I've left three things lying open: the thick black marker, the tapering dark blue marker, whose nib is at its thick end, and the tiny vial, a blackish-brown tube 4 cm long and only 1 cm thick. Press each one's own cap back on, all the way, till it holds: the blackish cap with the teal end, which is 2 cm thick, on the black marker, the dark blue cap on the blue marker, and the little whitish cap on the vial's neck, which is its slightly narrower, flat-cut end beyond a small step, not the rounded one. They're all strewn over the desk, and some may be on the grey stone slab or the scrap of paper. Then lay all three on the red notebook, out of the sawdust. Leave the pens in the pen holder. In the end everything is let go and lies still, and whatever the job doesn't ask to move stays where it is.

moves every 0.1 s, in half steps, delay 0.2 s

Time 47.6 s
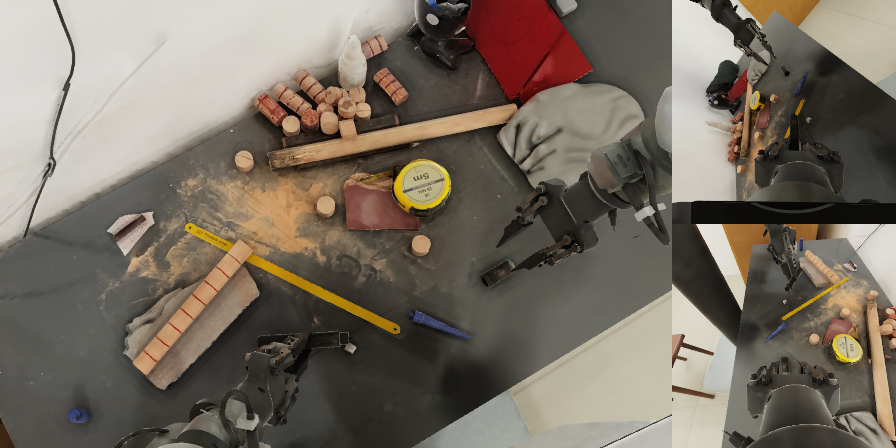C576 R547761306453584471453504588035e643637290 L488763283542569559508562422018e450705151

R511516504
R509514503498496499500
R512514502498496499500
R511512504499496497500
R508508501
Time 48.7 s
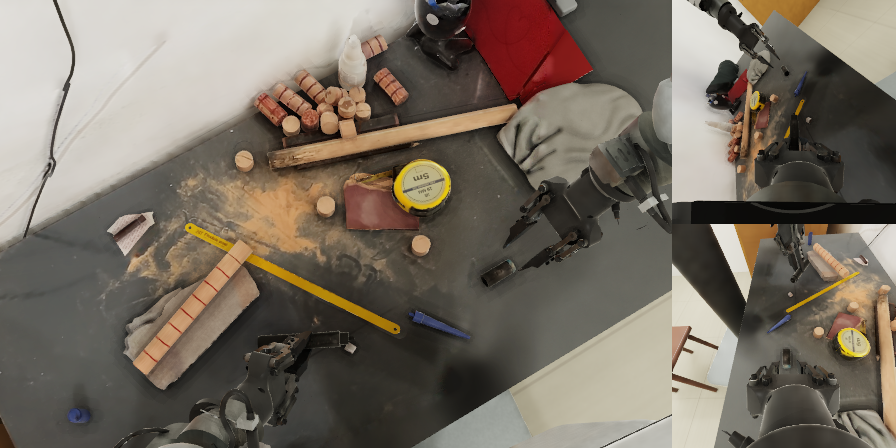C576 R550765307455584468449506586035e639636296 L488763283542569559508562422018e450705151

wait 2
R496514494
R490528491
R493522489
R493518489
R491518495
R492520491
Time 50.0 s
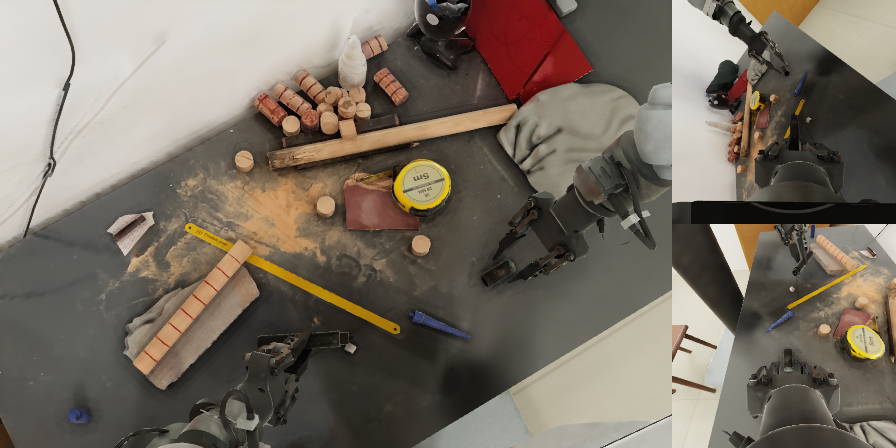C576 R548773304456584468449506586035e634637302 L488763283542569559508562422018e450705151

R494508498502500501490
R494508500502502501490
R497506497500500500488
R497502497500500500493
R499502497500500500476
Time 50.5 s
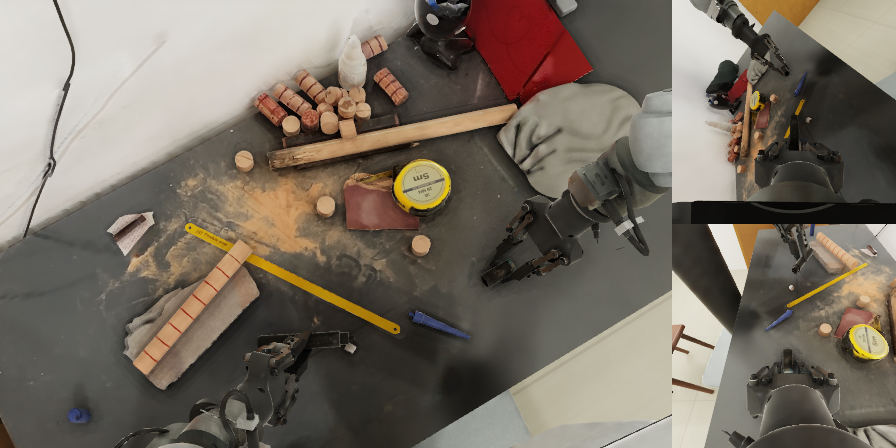C576 R547775304455584469449505586025e633638303 L488763283542569559508562422018e450705151

R500502500500500500479
R500502500500500500483
R500502500500500500483
R500502500500500500483
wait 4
R499476504500506500490 L510490516504502501490
R496452507500512500490 L519480532506502500490
R488442517501524503490 L532476550513506500490
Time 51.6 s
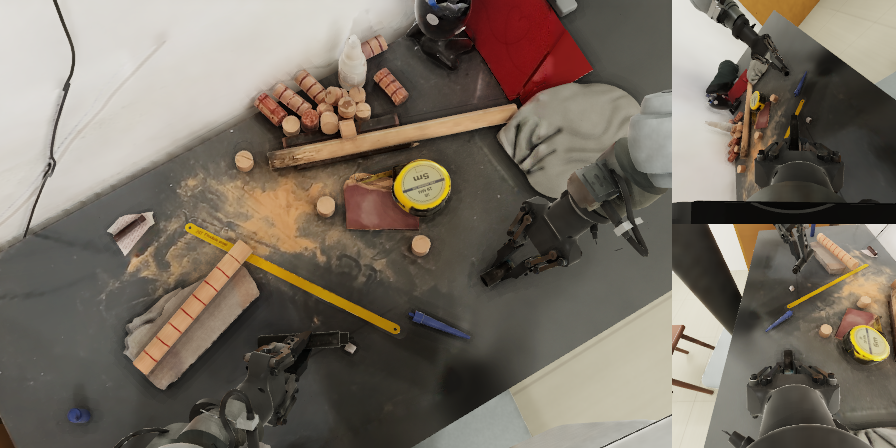C576 R547774303456584468450506586019e634638301 L488763284542569559507562422018e451706152

R482444523503534505490 L538480559519508500490
R486464516503524505490 L525492538513504500490
R486470516503522505490 L527496534513504500490
R487470519501528503490 L536492550518508502490
R486472516501524503490 L534494545515508501490
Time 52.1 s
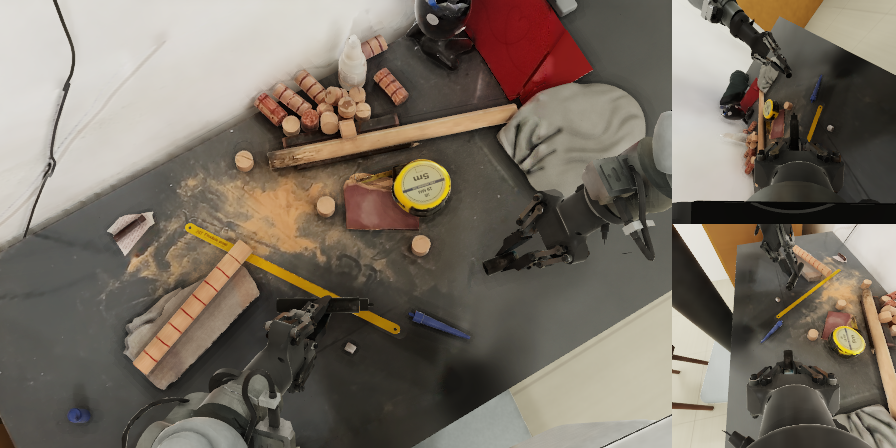C576 R546764306450584478468505595019e643638289 L495758295544561566503572431018e453710158

R484474516503524503490 L534494545515506501490
R483472520503528503490 L537494552518508502490
R485476512501524503490 L534496543515508501490
R485480514501522503490 L529498539513506500490
R485480514501520503490 L532496538515506501490
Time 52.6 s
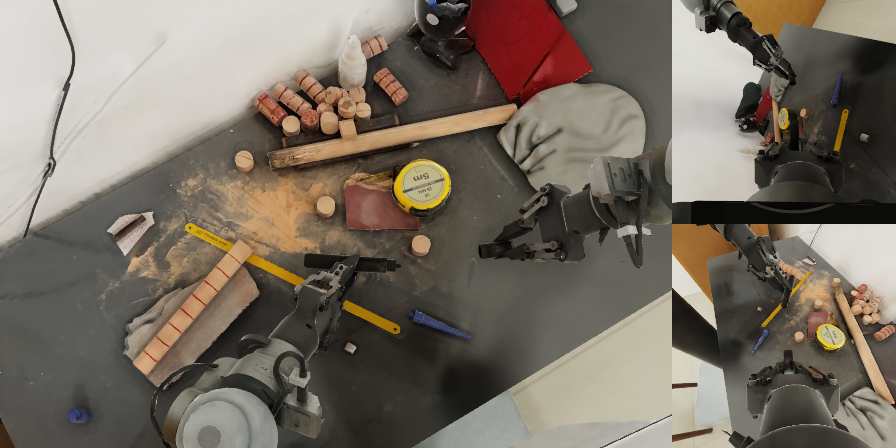C576 R543759309446584491490505599019e648639280 L503755308549551571497582443018e455715166

R487482513503518503490 L531498533513506500490
R487484513503516503490 L525502527510504501490
R487488508501514503490 L520502521508504501490e489506522
R487490508501512503490 L522500516506504500490e486504518
R488492504499510502490 L515502511506504500490
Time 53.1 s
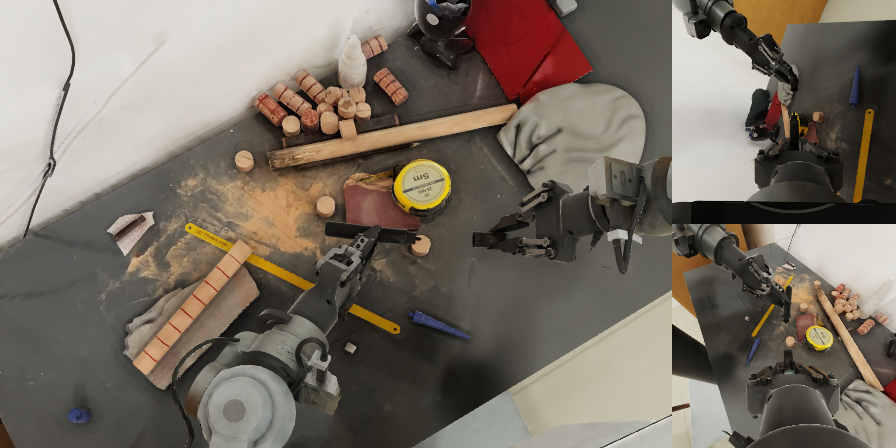C576 R541756312444583500506504600019e650640276 L510753315551543574495588453018e455717171

R491492503500508500490 L515502507
R492494506500508500490 L511504506502502501490
R490494505501508503490 L512500508504502499490
R491494503502506501490 L511500510
R491494501500506500490 L512504508504502501490
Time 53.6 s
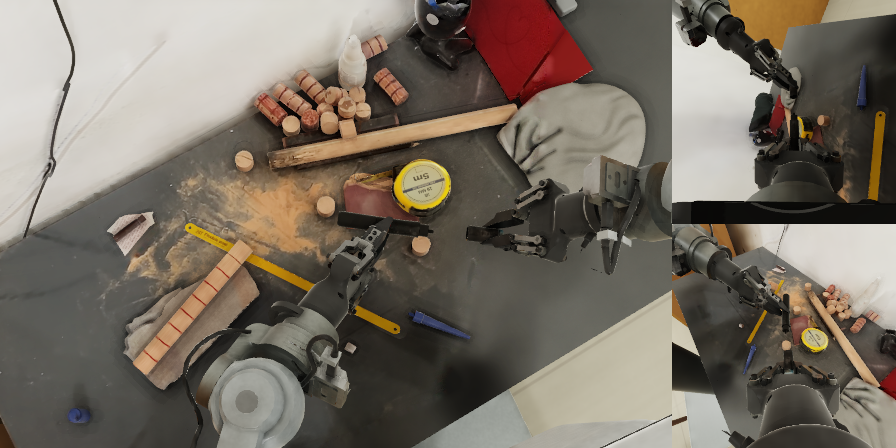C576 R539755313444583505513503599019e650640275 L513753318553539575493590457018e454718174

R493494502 L510502508e486500510
R495496503 L506502502e485500508
R495496503
R497498503
R497498501
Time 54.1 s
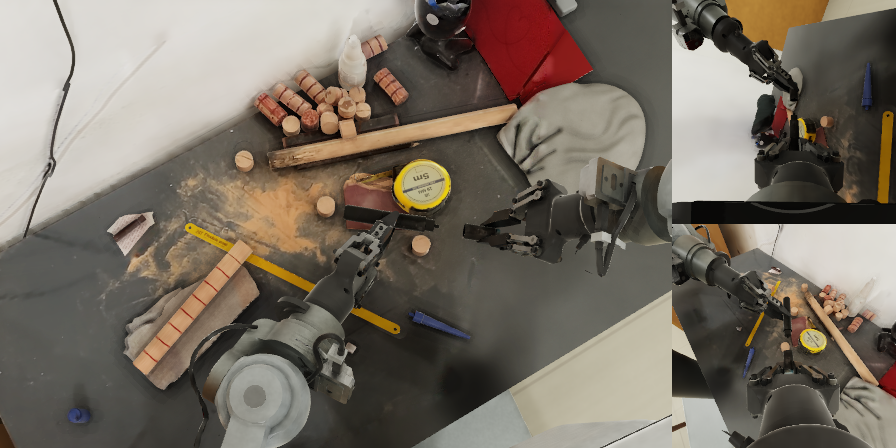C576 R538755313444583506516504599019e650640276 L514753319553538575492591459018e453718176

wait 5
R497498501 L502502501
R496498501 L504502499
R491500501 L509500499
R489500501 L511500499
R489500501 L513500498
R487500500 L513500498e494500504
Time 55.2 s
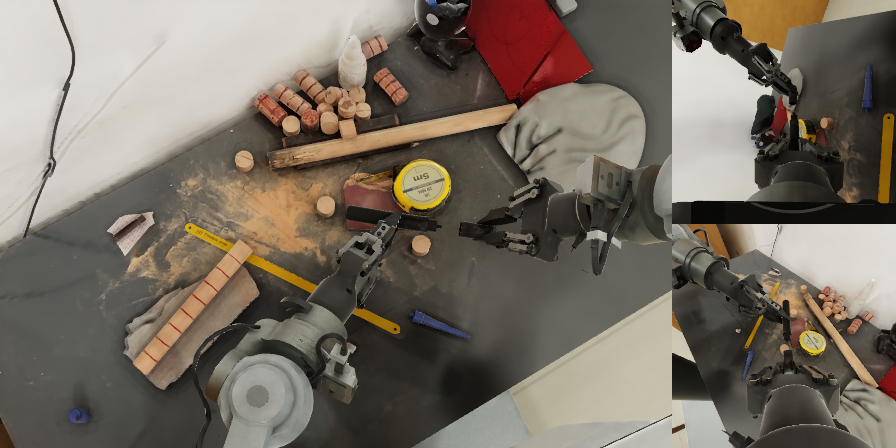C576 R537755313444583506516504599019e649640278 L515753319554538575493591459018e453718176

R485500501 L514502496e492500506
R485498501 L511500497
R487500502 L511500497
R487500502 L513502498
R487500502 L514502496
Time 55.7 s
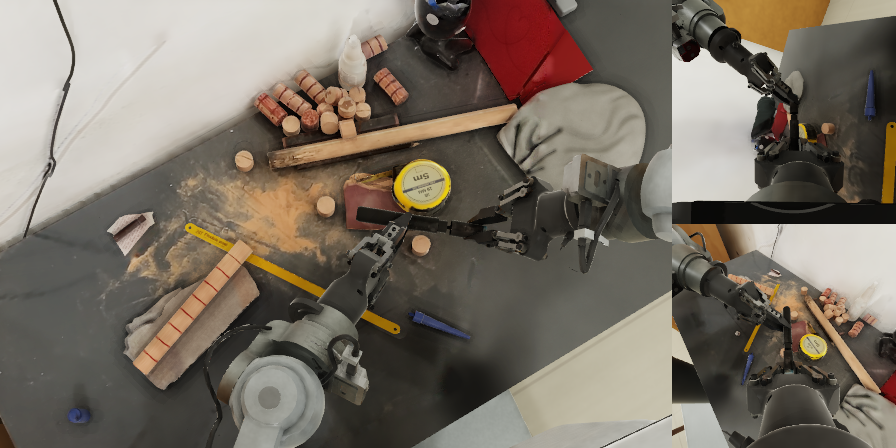C576 R534755314444583506516504599019e647639282 L518753318554538575493591459018e452719176

R487500500 L514502496
R487500500 L516502495
R484498499 L523500493e494500506
R482498498 L530500491e494500506
R477494499 L535496490499506496490
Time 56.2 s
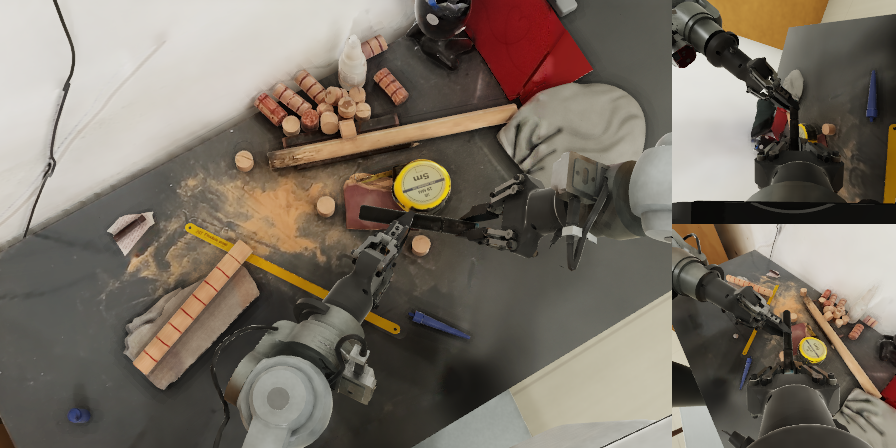C576 R532755315445583507517503598019e645638287 L519754319551539576492591459018e453719177

R478492497501496504490 L535494488499506496490
R482490498501496504490 L531492489501506496490
R489488496500496506490 L527490490501506496490
R493488496500496506490 L520490490502506494490
R497488497 L515490492502506494490
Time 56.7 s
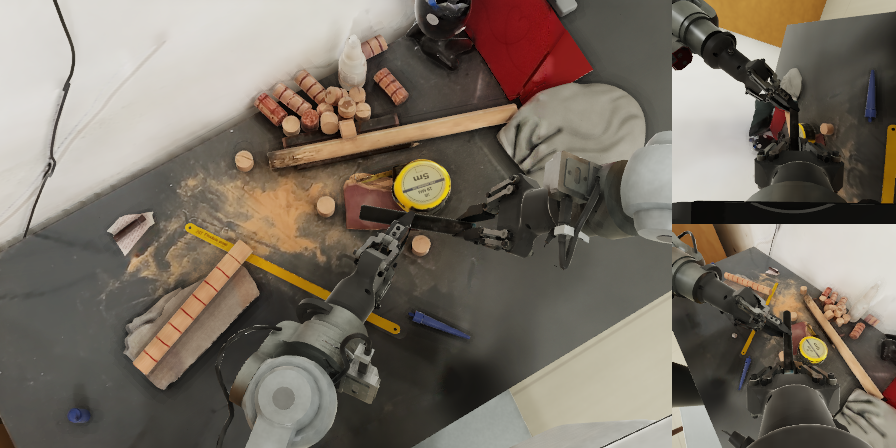C576 R531756315446584506516503599019e644637288 L519755319551540576492590458018e452719178

R499490497 L508492494499504496490
R501490498 L505494497
R501492498 L501494498
R503494499 L496496499
R503496499 L496498501
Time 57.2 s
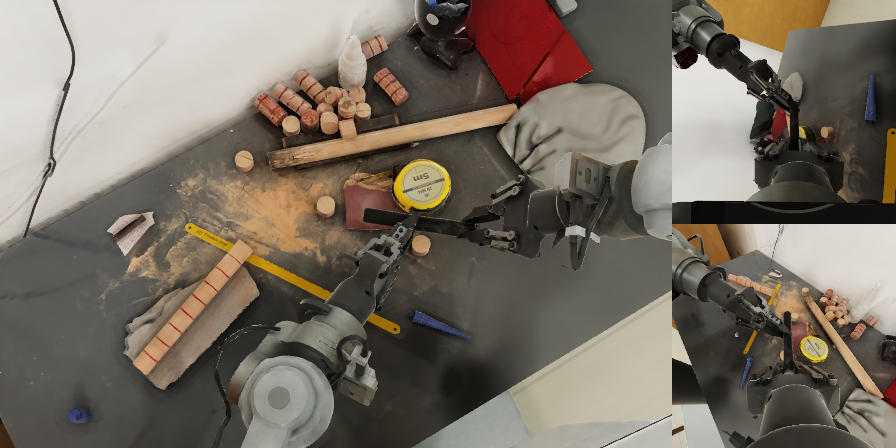C576 R532755314444583505515504599019e646638285 L520754318554539575493591458018e451719178

L496498501e489498503
L495500503e491498503
L495500503
L495500503
L495500503
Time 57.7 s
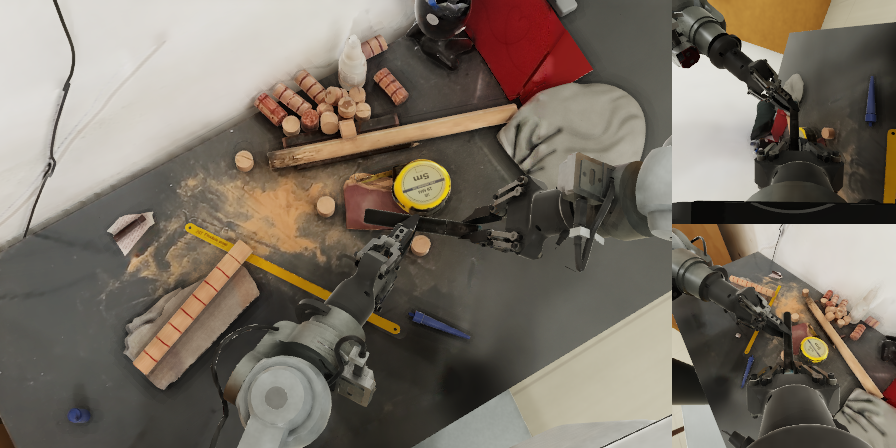C576 R533755314443582505515504599019e646638284 L520753318555538575493591458018e450718178

L496500501
L496502501
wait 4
R498500499 L500502500502500501520
R497500501 L502502501500500500520
L478494489500500500517
L464476475501502498505
R516496508501506498490 L447474476495496496500
R534490513503510499490 L444476484487488494500
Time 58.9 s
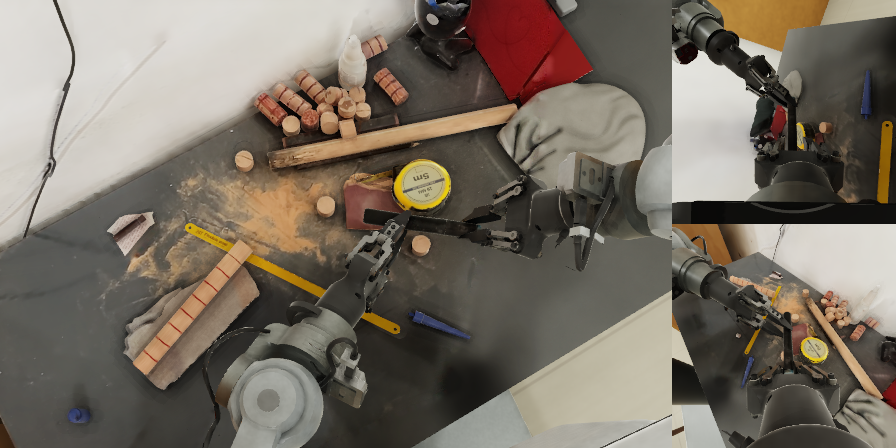C576 R532754314443582505515504599019e647639282 L514753316553539575492591458037e448717176

R537484516502510501490 L447478489487486494500
R542482533503518499490 L448480491487486494489
R548480552505526497490 L444486492484484492489
R544480552506526500490 L447486495486486491492
R541484556506526500490 L450486498488486492500
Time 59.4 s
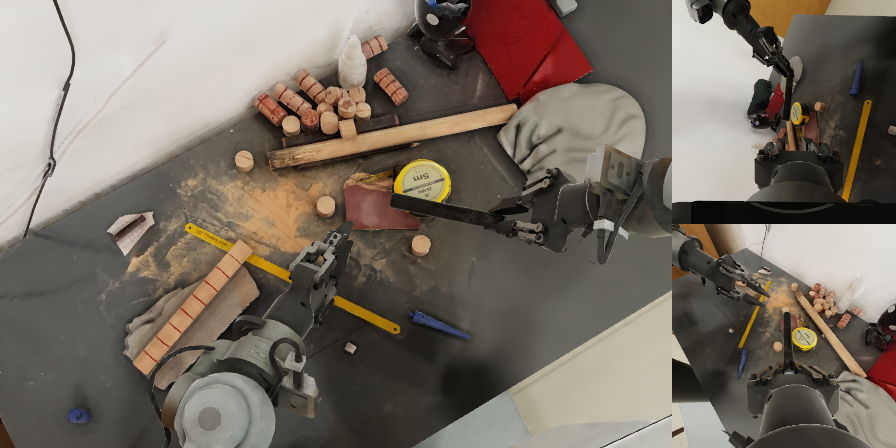C576 R543752319447584513527502596019e652642270 L496751313544548576503584445028e443714170

R541488562505528497490 L448492498485484493500
R540488564505526497490 L454490498485486493500
R539490568505526497490 L450492498485486493500
R538494569505528497490e499492510 L444492503485484493500
R534494564505524497490e496488518 L448492504485486493500
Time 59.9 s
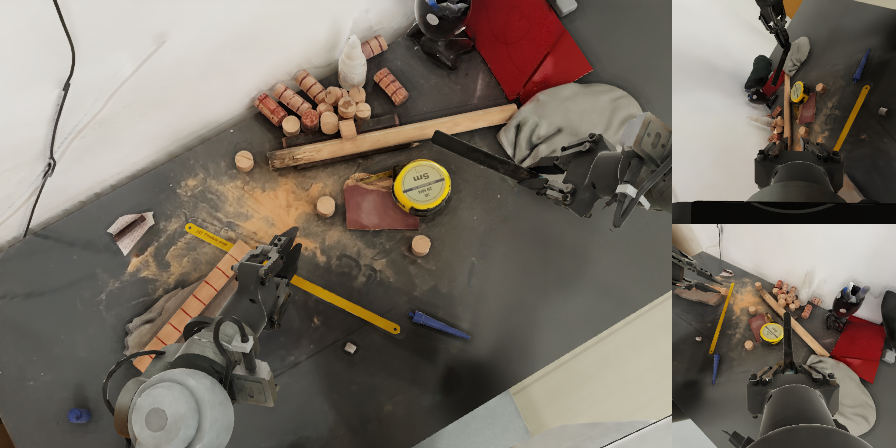C576 R554750333454584527548498587019e654644263 L481751312536557574516574435026e442713170

R533502559503522497490 L451492503485486493500
R534504564503524497490 L448494504485486495500
R531504565505522497490 L448494506485486495500
R529508566505522497490 L448496506485486493500
R528514568504524495490 L448502506485486493500
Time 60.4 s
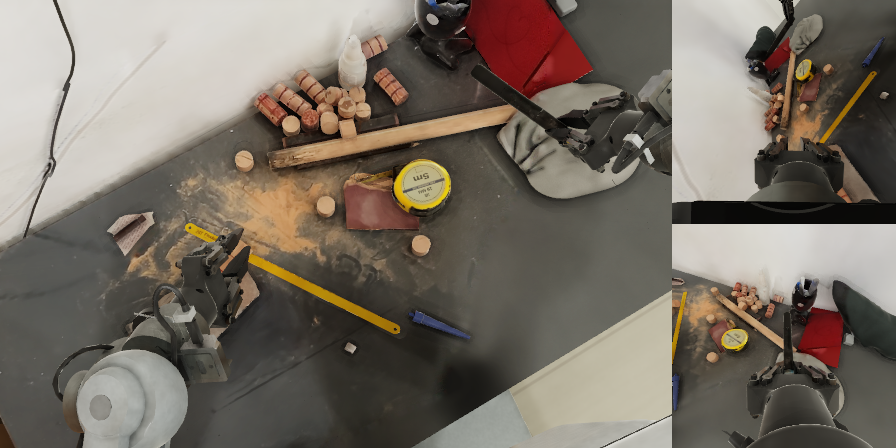C576 R563750349463584540567494574019e652643268 L465751312528567569529562427026e440714174

R527514570504522495490 L448504506484486492500
R512506542503510497490 L471500505491492495500
R514516540503510497490 L470502507492492497500
R517526552503516499490 L463508503485490493500
R524536563501518496490 L449506508484488492500
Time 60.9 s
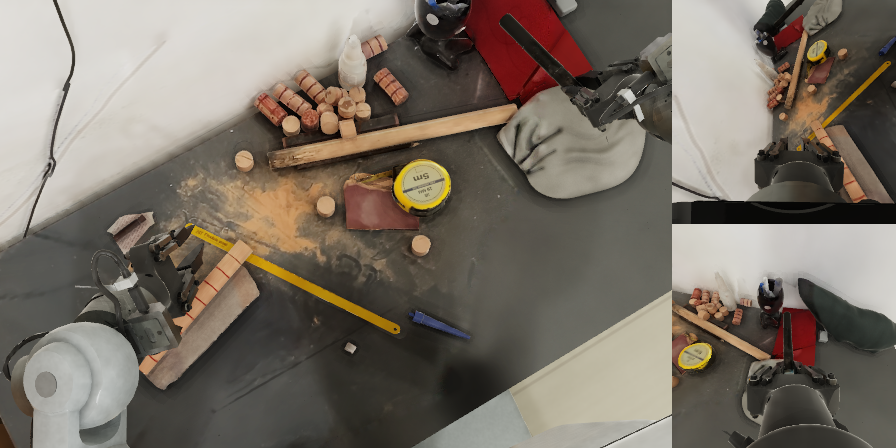C576 R569753363472584548578491561019e649640279 L452753312523575563540551424026e437715180

R513524536501510496490 L470502509492492497500
R508530528 L466508508489492496500
R508542532499502497490 L452516505482488492500
R511544531 L448512510485486493500
R502536520 L457516509485488495500e464486532
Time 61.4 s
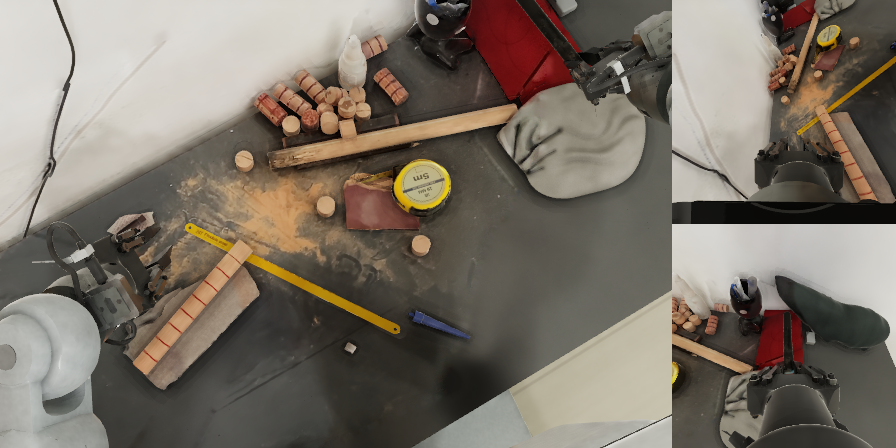C576 R573761374478583551584489553019e642637291 L439755313520582554551538423026e433714187

R501532511 L463522509485490493500e462484534
R500528506 L463520511487492496500
R501524504e489510515 L475520505487494496500
R499514502e494510506 L492510506494498498500
R499510502 L498512506498500499500
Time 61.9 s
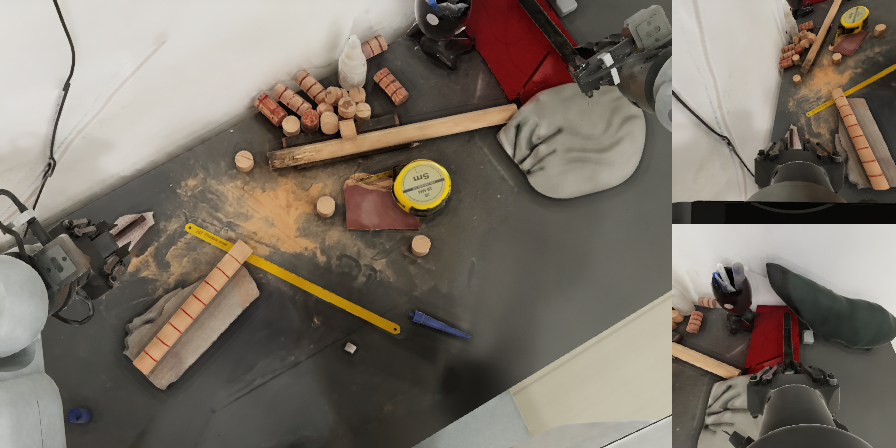C576 R573768378479584551584488554019e636636299 L428759315518587545561526425026e426712195

R497508503 L501518504e488492504
R497506503 L500518506499500497500e486492504
R495504503 L501516504
R495504503 L504512506
R495504503 L507512504498502499500
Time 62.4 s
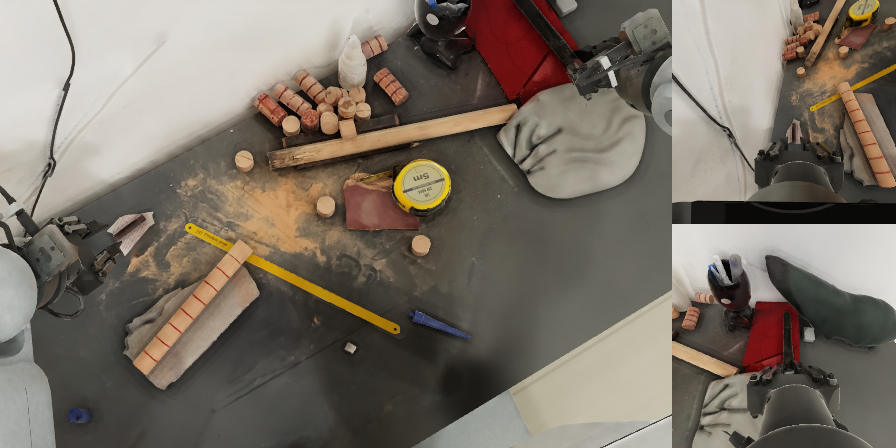C576 R573770378479584550583488554019e635637300 L425763316518588544562524426026e424711197

R497504503 L508512507
R497504503 L506512506
R497502503 L507508504e493494502
R497502501500502500514 L511504506e491494501
R497500501500502500513 L509502503
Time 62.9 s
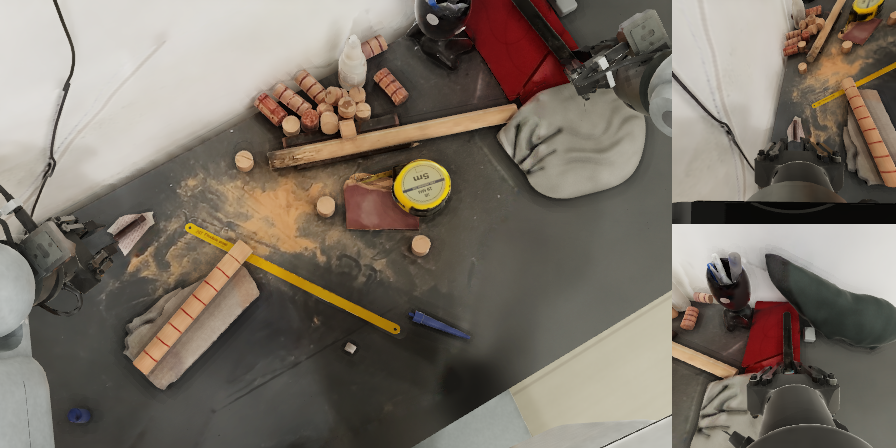C576 R573770379479584551583488554019e634637301 L424765316518589543562523425026e424710198

R497500501502500501510 L512502502
L510500501
L510500501
L508500503
L506500502
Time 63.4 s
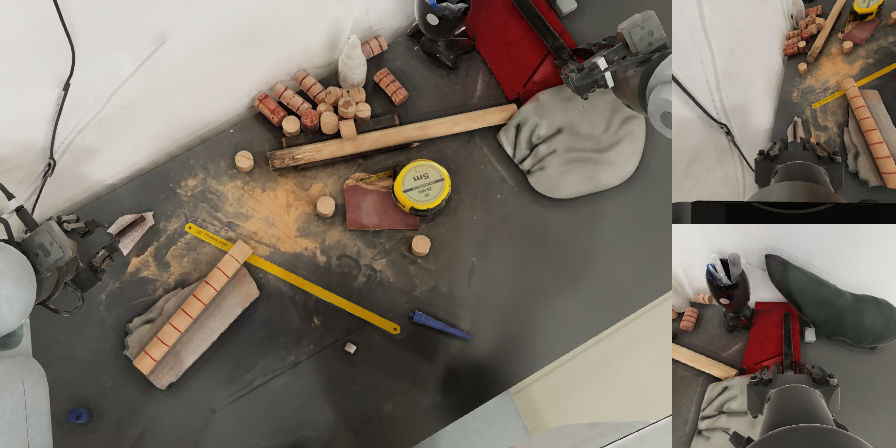C576 R573770379479583551584488553030e634637301 L424765316518589543562523425026e423710198

L504500501
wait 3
R494472479
R489446456
R477442448499492502500
R471454448499482502500
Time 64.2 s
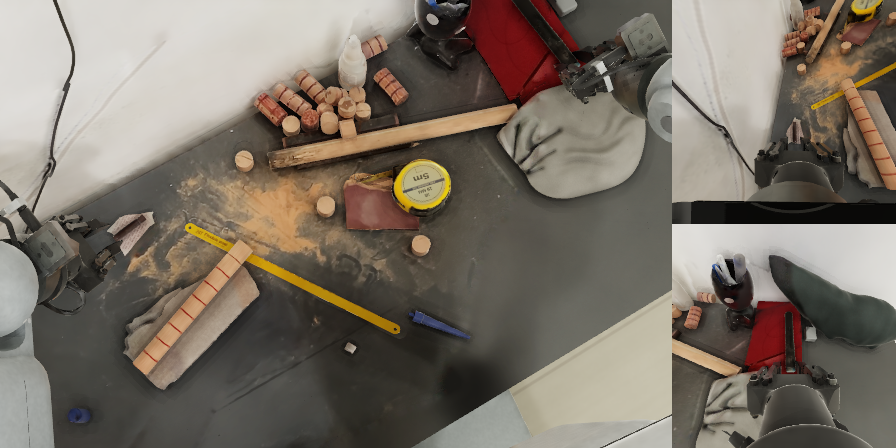C576 R572766374480584551583487554030e637637298 L425765316518588543562523425026e423710198

R473466453499482502500
R472474451499480502500
R466476444498472499500
R475484460498480499500
R472484463500480500500
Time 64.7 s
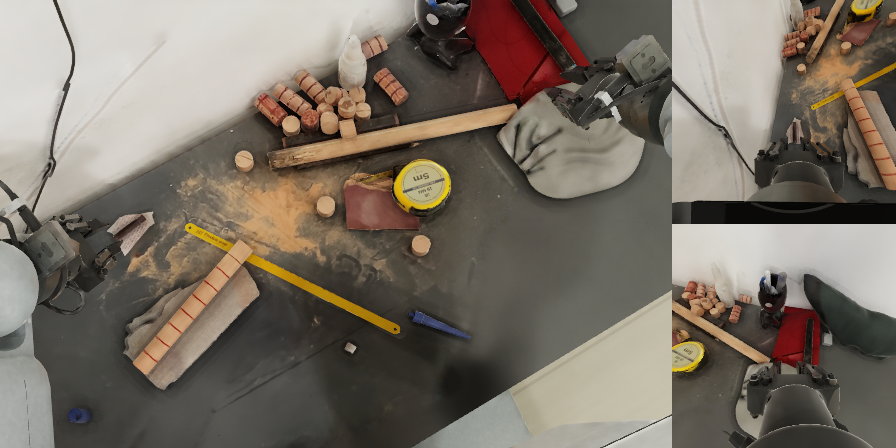C576 R564758361471585545570487570030e645638286 L425765317518588543562524425026e423710198

R463484452498470499500
R473486466498480499500
R474486470500480500500
R463488454500470500500
R473492466500480500500
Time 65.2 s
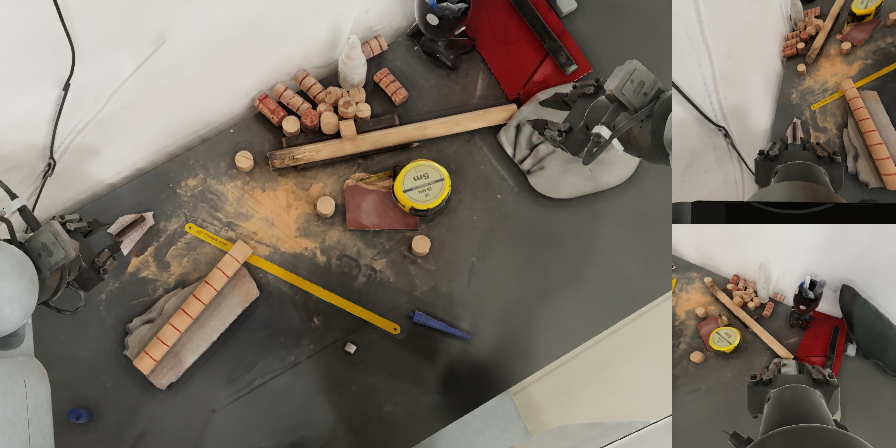C576 R556755351463585537554487583030e648639281 L425765317518588543562524425026e423710198

R473492466498480499500
R463490454499470497500
R456490448499464497500
R456492448499466497500
R456494450499466497500
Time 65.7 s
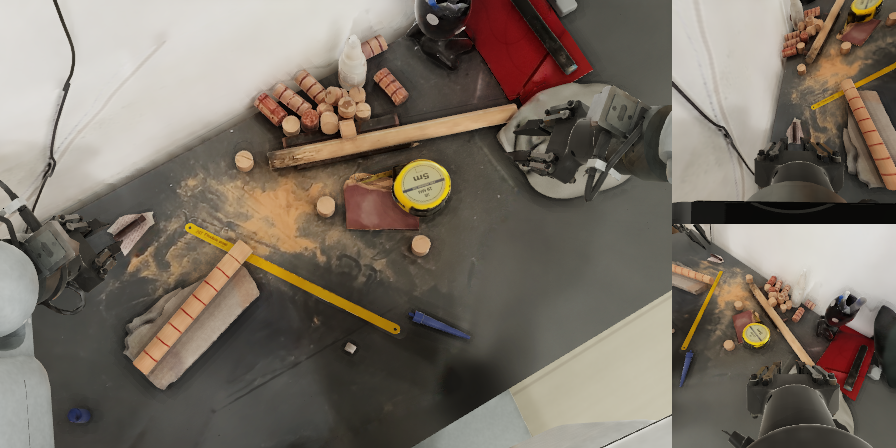C576 R547754339456586525530488594030e648639281 L425765317518588543562524425026e423710198

R452494446499464497500
R454496447499462497500
R455498445498462499500
R455502445499462497500
R456504441497464495500
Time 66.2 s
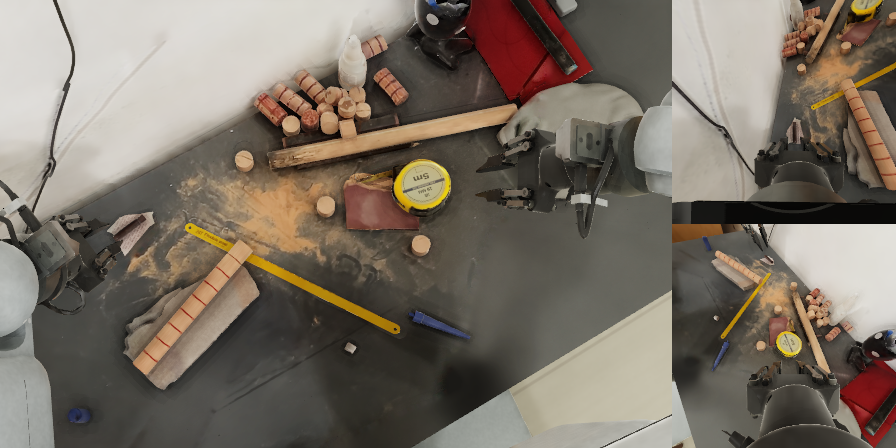C576 R536752326452587510499488599030e644637288 L425765317518588543562524425026e423710198

R456504441497462497500
R456506441499462497500
R459510444499462496500
R457510439497460495500
R458510442497460495500
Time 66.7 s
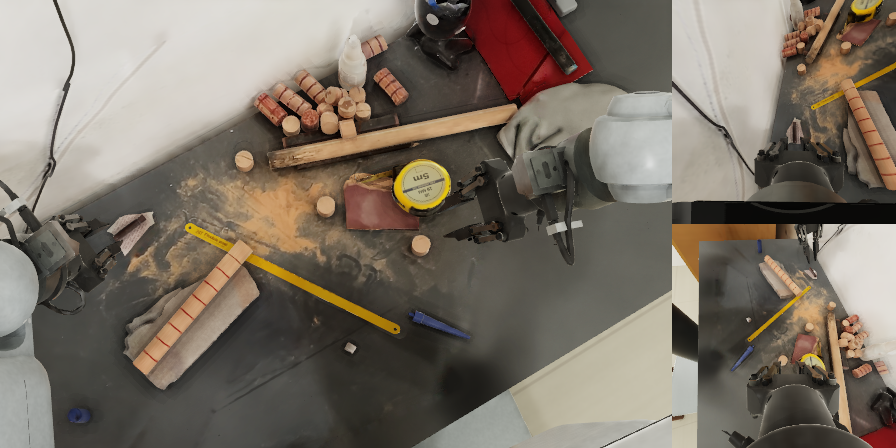C576 R525753312453588494467489594030e634634301 L425765317518588543562524425026e423710198

R458510448499462496500
R457512450499462496500
R458512448499462497500
R457516450499462497500
R459518451499462496500
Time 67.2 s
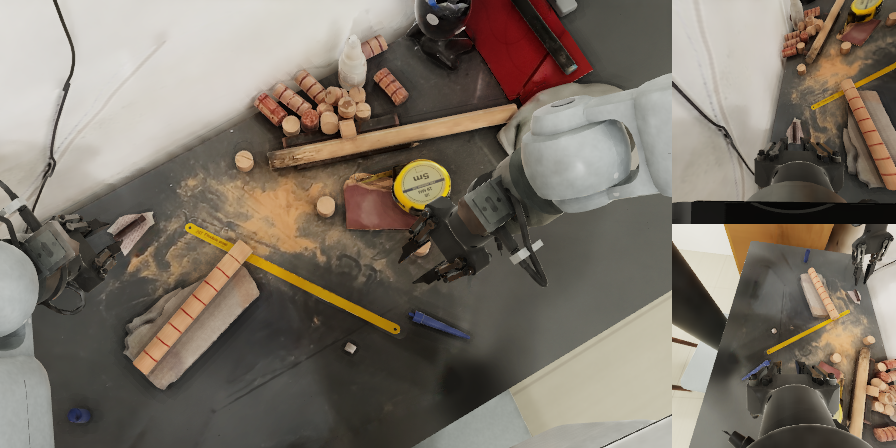C576 R514755298460589478438492578030e617631316 L425765317518588543562524425026e423710198

R463520454499464496500
R467518460499470497500
R475518468499476497500
R486512485501486498500
R489512490501492498500
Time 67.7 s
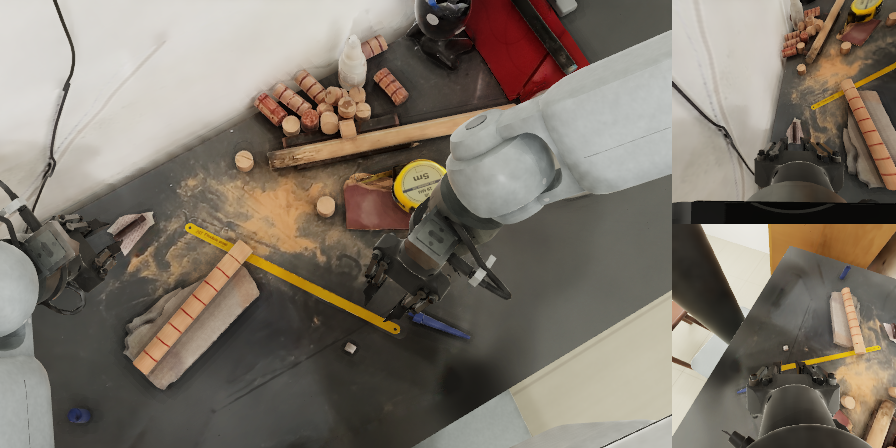C576 R505759287470589467419494559030e599631325 L425765317518588543562524425026e423710198

R490516491
R491516489501496498500e483518507
R492514491
R492512493500496500500
R493512496
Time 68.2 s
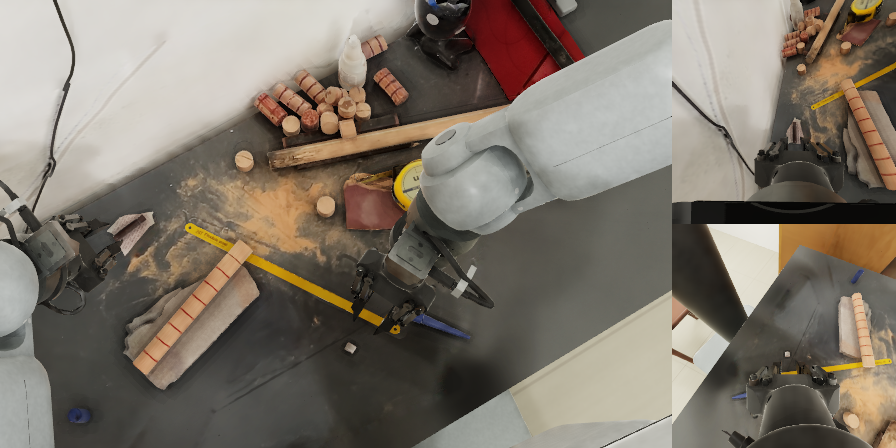C576 R503762285472590466417495555030e593634328 L425765317518588543562524425026e423710198

R493510496
R494510494500498500500
R497508497
R497504501
hold
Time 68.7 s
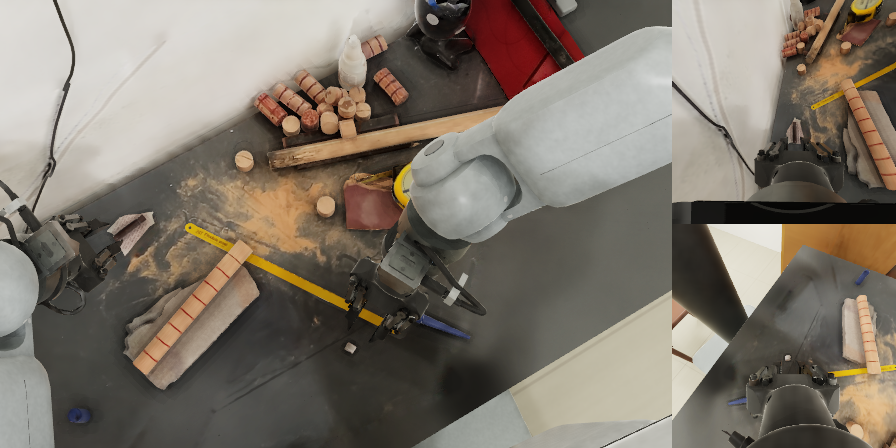C576 R502765283473590465416495553030e591636328 L425765317518588543562524425026e423710198

hold
hold
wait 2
R496514494500498500500 L503512505499498497500
R492530491500496500500 L507524511
R492534487 L505530510
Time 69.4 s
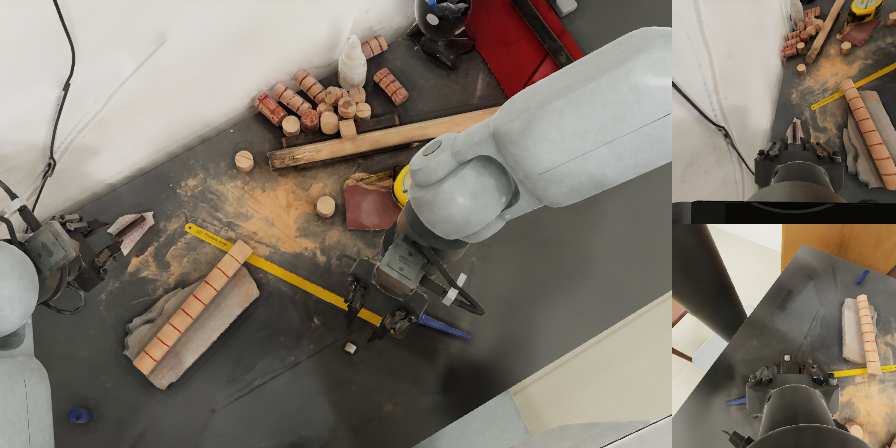C576 R501766283473590466415495553030e589637329 L425766317519588543562523425026e423710199

R494530487501496498500 L502524507
R495524490 L498520506
R497514495 L499512504
R499512497 L499512504
R499512497 L496512505
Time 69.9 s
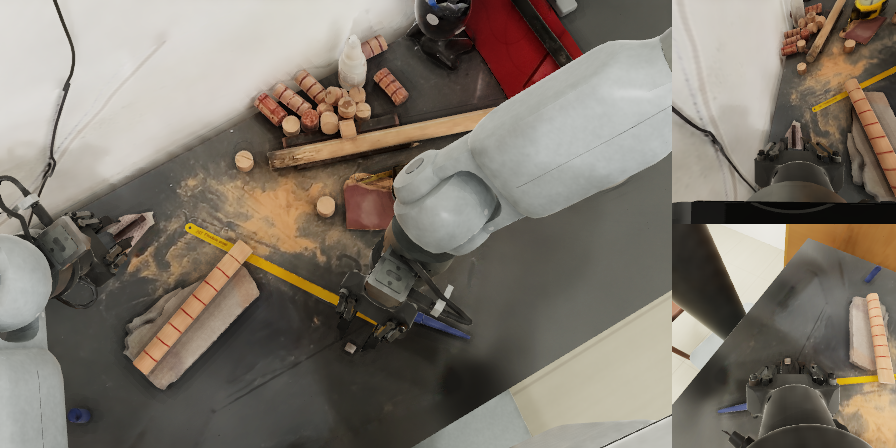C576 R500772281474590465414495551030e584641330 L427771319520588543562522425026e425711200

R497512495 L499514504
R499510496 L497510503
R499508497500500500489 L497510503499500502490
R498510499500500500489 L495512503499500502490
R498508499500500500492 L497510501500500500493
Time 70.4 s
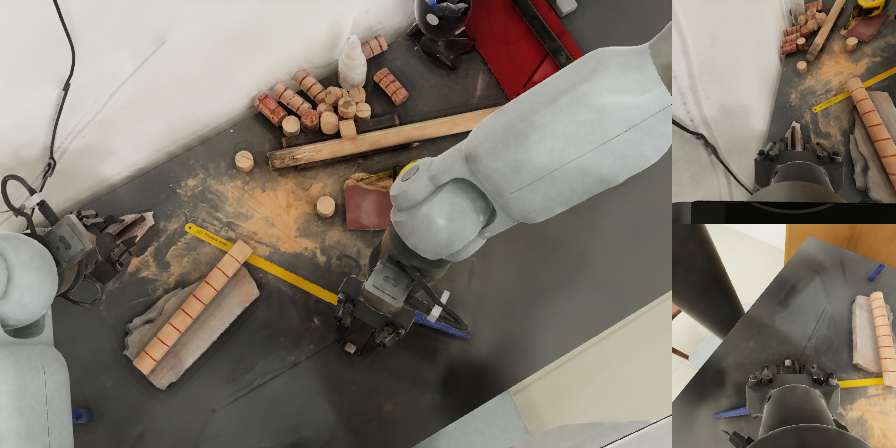C576 R499774280474590465414495551027e583643330 L428773320519588543562523425024e426712201

R501504498500500500493 L496506499500498500493
R502504501500500500494 L496506499500498500494
R502504501501500498483 L497506497498500499485
R502502501501500498485 L496504499498500499488
R502502501500500500489 L496504499497498501490
